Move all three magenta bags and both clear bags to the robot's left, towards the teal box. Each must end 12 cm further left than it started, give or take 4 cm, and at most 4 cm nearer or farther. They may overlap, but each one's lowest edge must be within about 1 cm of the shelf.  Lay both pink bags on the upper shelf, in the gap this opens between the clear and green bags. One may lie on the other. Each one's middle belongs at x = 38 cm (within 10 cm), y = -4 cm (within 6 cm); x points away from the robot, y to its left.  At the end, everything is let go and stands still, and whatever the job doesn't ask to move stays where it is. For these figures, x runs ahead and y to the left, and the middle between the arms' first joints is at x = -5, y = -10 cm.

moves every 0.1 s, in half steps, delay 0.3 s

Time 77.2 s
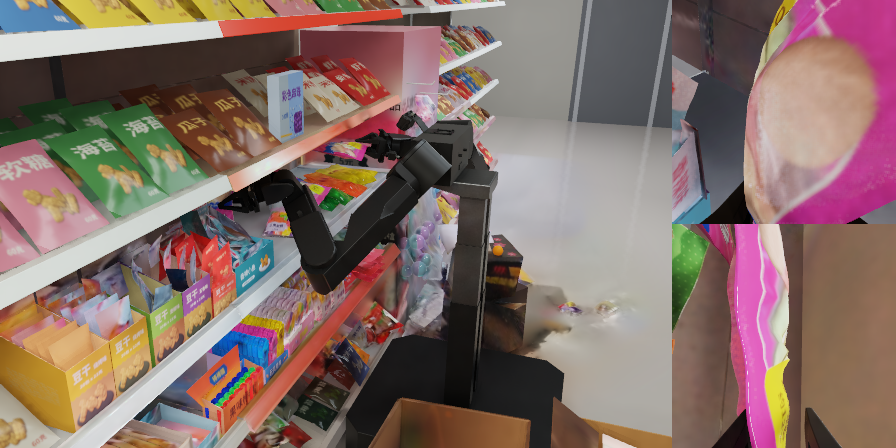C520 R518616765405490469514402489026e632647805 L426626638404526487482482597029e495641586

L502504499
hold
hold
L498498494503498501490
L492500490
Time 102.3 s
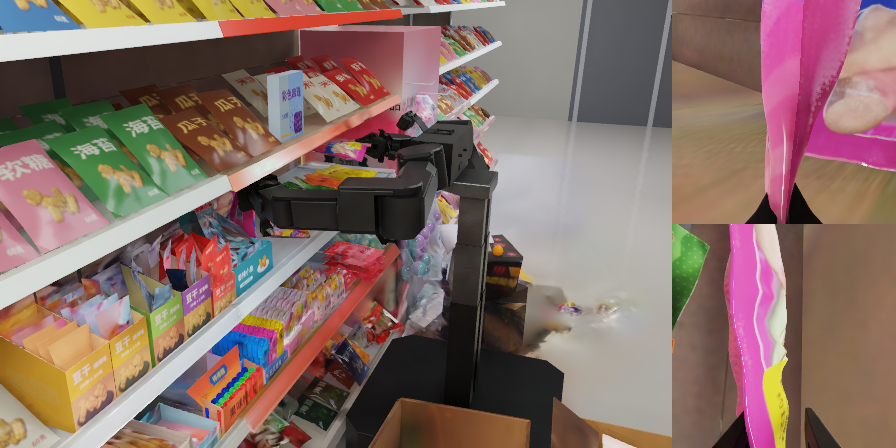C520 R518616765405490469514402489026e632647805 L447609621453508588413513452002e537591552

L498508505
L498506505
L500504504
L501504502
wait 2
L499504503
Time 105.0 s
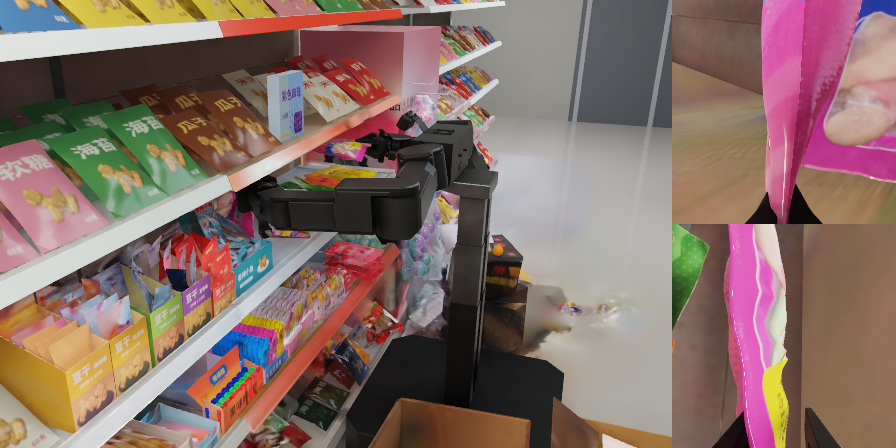C520 R518616765405490469514402489026e632647805 L446610623454507588413512453003e536592552

L500500500502500499507
hold
hold
hold
L500502500500500500511
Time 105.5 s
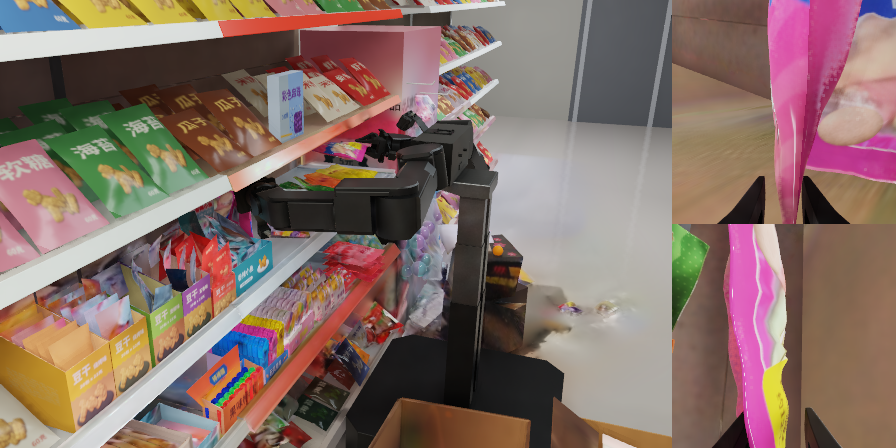C520 R518616765405490469514402489026e632647805 L445610622453508588413512452019e535592552

L500502500500500500511
L500502500499500498506
hold
hold
hold
hold
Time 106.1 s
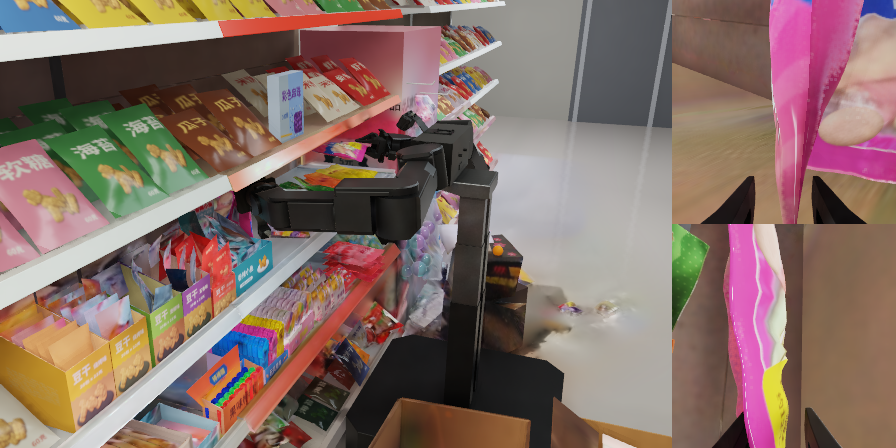C520 R518616765405490469514402489026e632647805 L446610622453508588413513453029e535592552

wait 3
L504498490
L511496478
L519494460501498502506
L523494445501496502506
R498500494 L528496431503494497508
R494502490501498502490 L532500429506496493506
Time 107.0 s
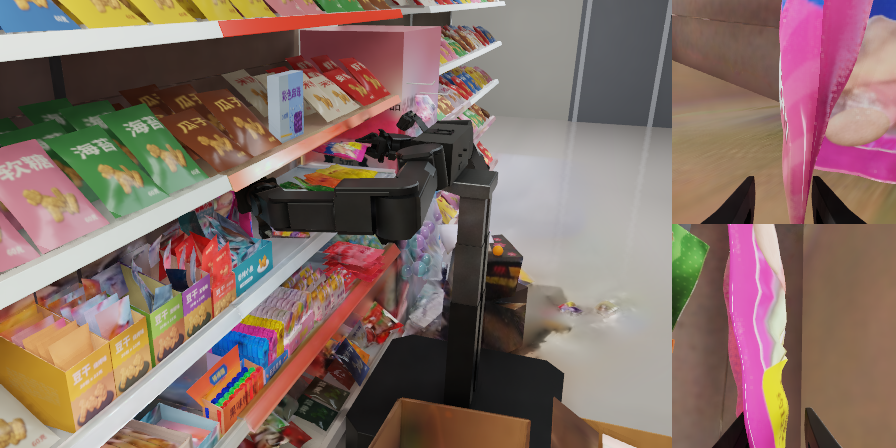C520 R518616765405490469514402489026e631647805 L447610622455508589412513455030e536592552

R485504474501494504490 L549508455509500486507
R480498465500492506490e458506514 L562514477513502478505
R477496460500492506490e452510515 L563522522510508477509
R478502461503492503490 L556524559511510478507
R479496459500492506490 L553522578512514480500
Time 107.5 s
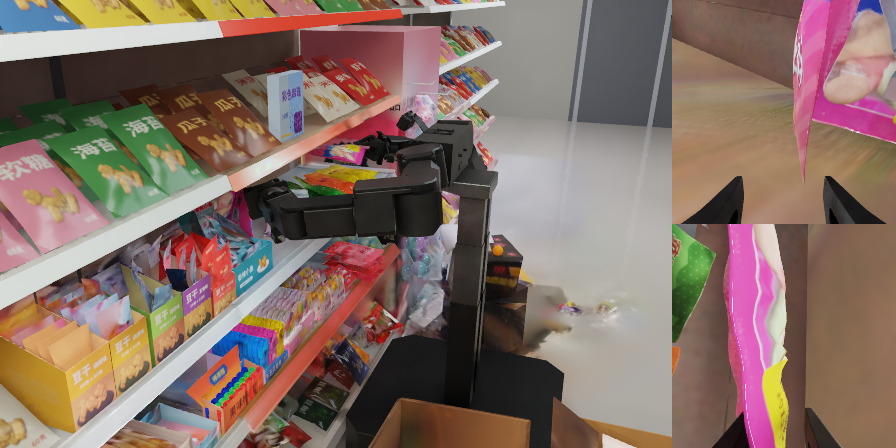C520 R516618762406489467515402490026e629649805 L456609609455504589413521456042e545589551

R487496473499496507490 L539514555507512486500
R488498466500494506490 L536512552507510486509
R483498457502492506490e452514504 L535514559512510480509
R478494444499488509490e438522501 L548522578511516478505
R488496464500492506490 L535516555506512487500
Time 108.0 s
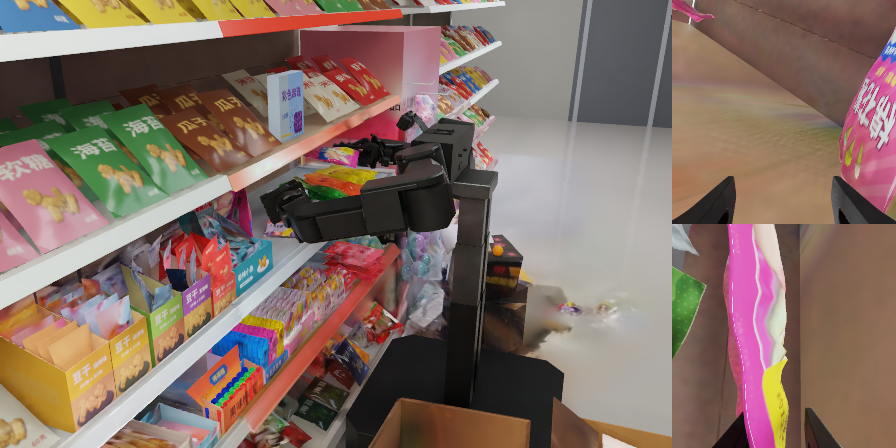C520 R511619754408487463518402488026e617653807 L465612619461502592416539463053e548587551

R485500463500492504490 L534512558509512486508
R480502454502492506490 L532514563513510480508
R477498442499490509490 L541520576513514478505
R478502444499490509490 L544518577513516478505
R478506444499490507490e443520486 L543516575513516478505
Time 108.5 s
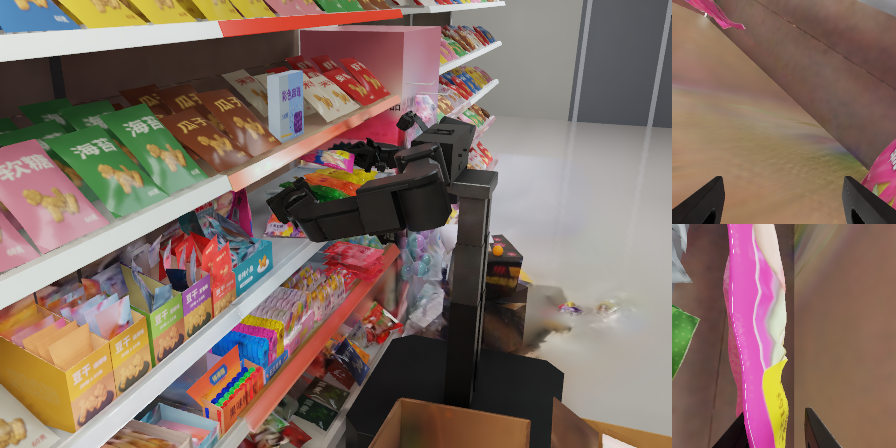C520 R507619745411484457523403488026e608657806 L471616631467501594419552471062e545587551

R478504446498490505490e444516488 L541518576511516478500
R480508444502490506490 L544516577512516476500
R479506442501490508490 L543514575514514475500
R483506447498490505490 L539514566513514478500
R485504452500492504490 L539514566512516476500
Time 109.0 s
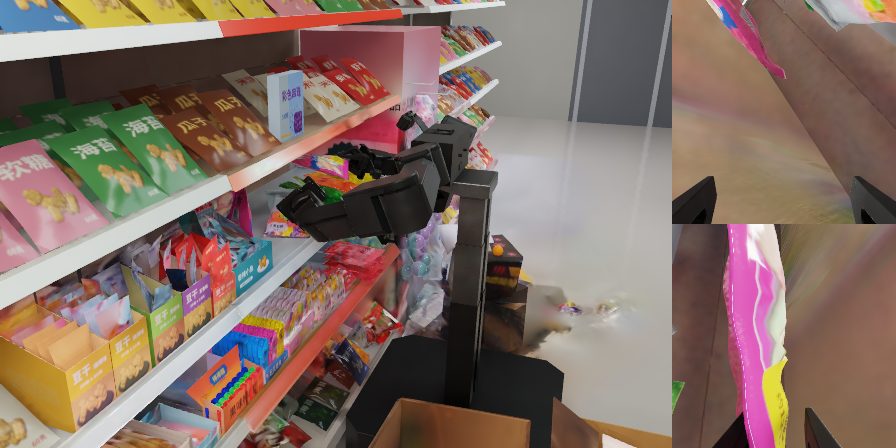C520 R502621731416479450530405489026e595664802 L477620648475497597428568484069e535589553

R485506452500492506490 L536514568512516476500
R487504458500492506490 L535512561511514478500
R488506464499494503490e468504489 L532510554510512481500
R489502472e470498495 L529508545508510482500
R491500473501496504490 L528506543507512484500
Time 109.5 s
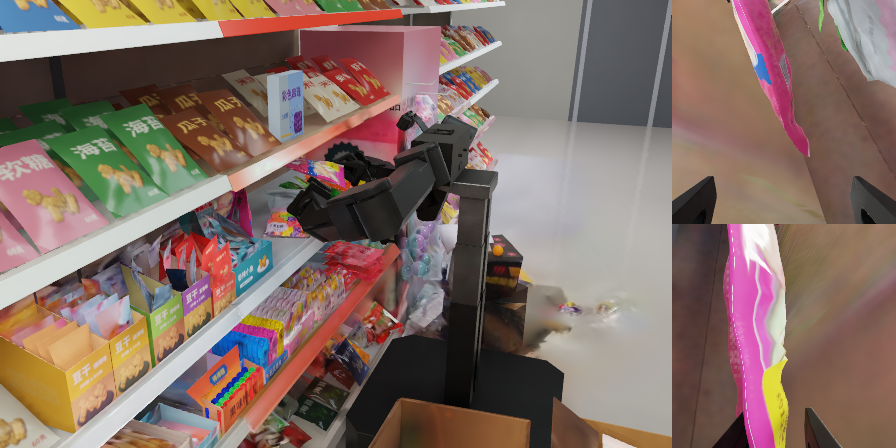C520 R499623719421475444536407491026e585669796 L483624663483491598442581498069e522594557

R494498479 L526504533506510487500
R494500485 L519502525504506490500
R494498491 L518502523503506492500
R494496491 L517500521505506491500
R495496493500498504490 L516500519503504492500
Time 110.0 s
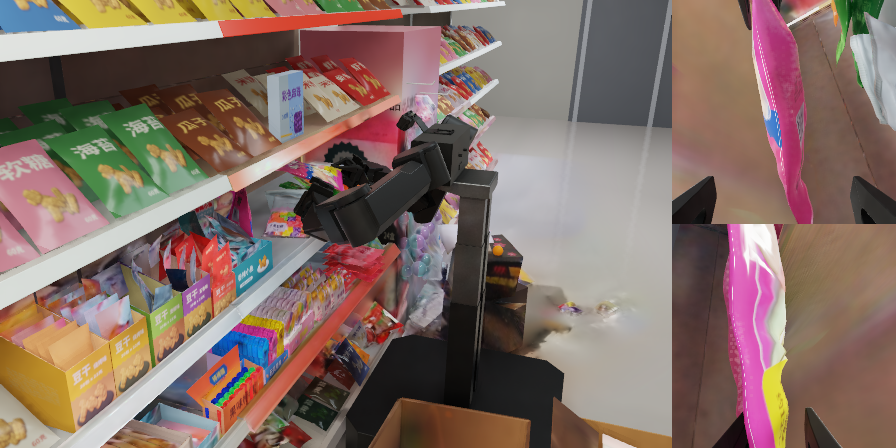C520 R498624713423474442537408493026e580670794 L486626672488487598452588506069e513599561

R495496493 L516502517501504493500
R495500493 L517498517503506492500
R495500493 L516500517503506492500
R497498493e488494503 L515500511502504495500
R498498494e491494504 L513498506
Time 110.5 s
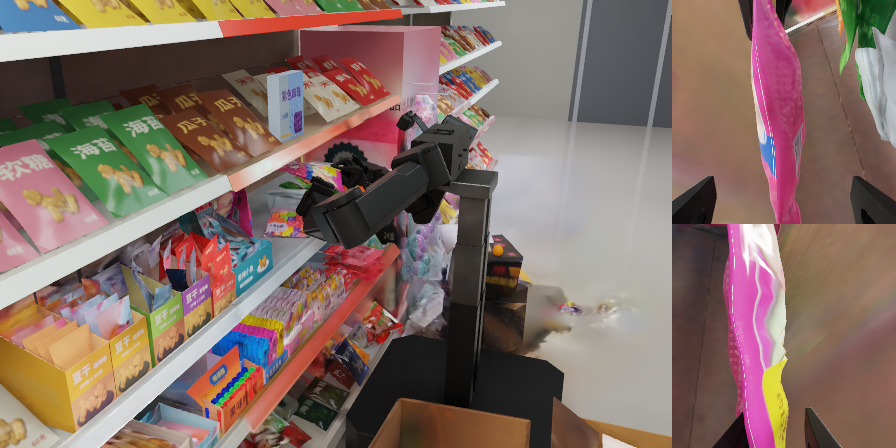C520 R498624712424472441539408493026e579671793 L487627677490486598457590509069e509601563

R499498496 L512498502
L512498502
L511498500
L511498500
L506498500
